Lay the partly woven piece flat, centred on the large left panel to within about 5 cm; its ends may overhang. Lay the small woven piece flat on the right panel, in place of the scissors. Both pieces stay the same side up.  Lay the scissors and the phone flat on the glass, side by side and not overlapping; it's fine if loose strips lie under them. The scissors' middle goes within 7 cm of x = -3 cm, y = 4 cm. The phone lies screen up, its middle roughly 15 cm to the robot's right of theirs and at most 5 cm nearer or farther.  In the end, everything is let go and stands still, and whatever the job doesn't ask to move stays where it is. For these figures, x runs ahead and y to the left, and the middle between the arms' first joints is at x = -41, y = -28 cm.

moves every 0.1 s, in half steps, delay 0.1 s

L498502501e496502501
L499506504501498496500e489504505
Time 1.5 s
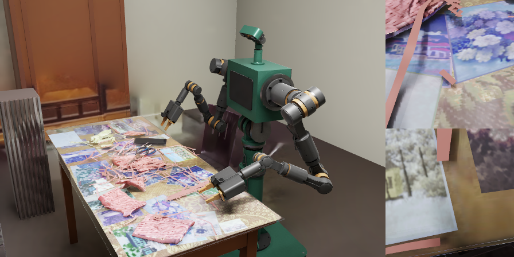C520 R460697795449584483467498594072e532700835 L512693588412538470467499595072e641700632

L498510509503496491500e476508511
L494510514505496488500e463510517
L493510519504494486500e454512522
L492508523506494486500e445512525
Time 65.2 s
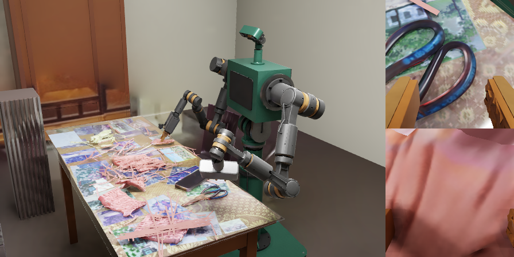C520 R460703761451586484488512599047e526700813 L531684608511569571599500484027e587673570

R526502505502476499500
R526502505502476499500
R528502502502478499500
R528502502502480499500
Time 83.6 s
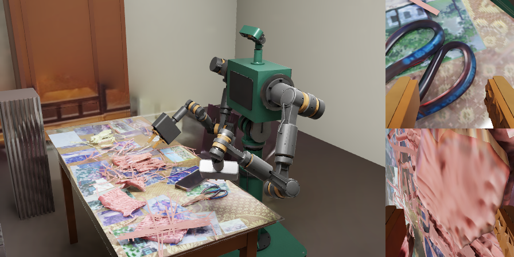C520 R450688708434559454548581535037e535696788 L531684608511569571599500484027e587673570

hold
R505490511e502500501
R519466544e506504507
R533444578e510506514
R545438595e513508517
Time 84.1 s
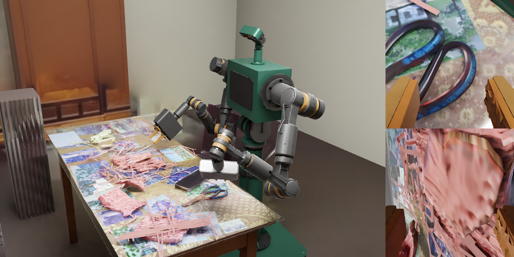C520 R453683715434559453548581535037e536696788 L531684608511569571599500484027e587673570

R543450589e513506515
R530470558e507504510
R513488523e501502504
R501496502
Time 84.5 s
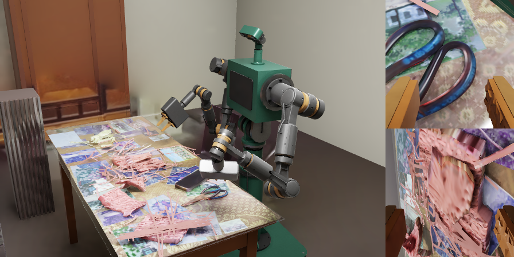C520 R460674730434559453548581534037e538698791 L531684608511569571599500484027e587673570

hold
hold
hold
hold
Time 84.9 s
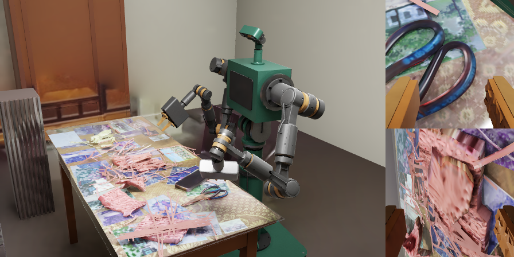C520 R460674731434559453548581534037e538698791 L531684608511569571599500484027e587673570

hold
hold
hold
hold
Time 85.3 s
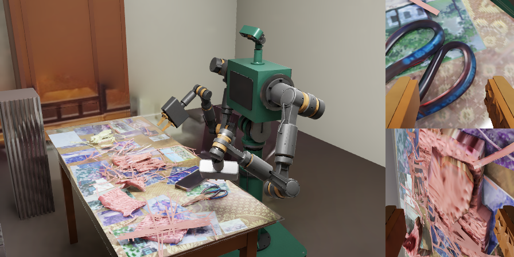C520 R460674731434559453548581534037e538698791 L531684608511569571599500484027e587673570

hold
hold
hold
hold
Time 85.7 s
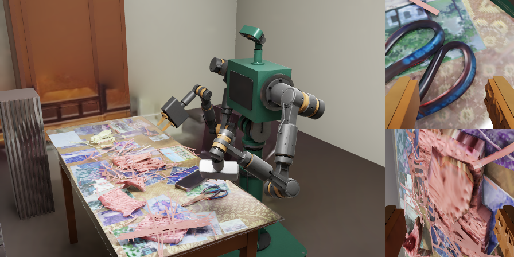C520 R460674731434559453548581534037e538698791 L531684608511569571599500484027e587673570

done
